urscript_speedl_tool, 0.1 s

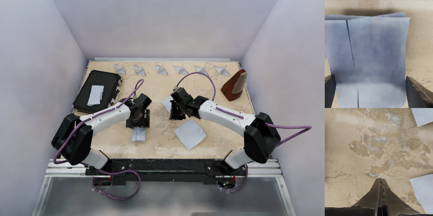R 49 761 354, -37 86 35, 93 36 9, 0. L -127 809 320, -1 98 22, 100 1 -1, 69. Camera 856, 0 88 48, 100 0 0

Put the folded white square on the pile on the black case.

speedl(in_tool([0.000, 0.000, 0.000, 0.00, 0.00, 0.00]), a=5) # right
rq_move(255) # right
speedl(in_tool([-0.014, -0.001, 0.009, 0.03, -0.04, 0.01]), a=5) # left
rq_move(70) # left
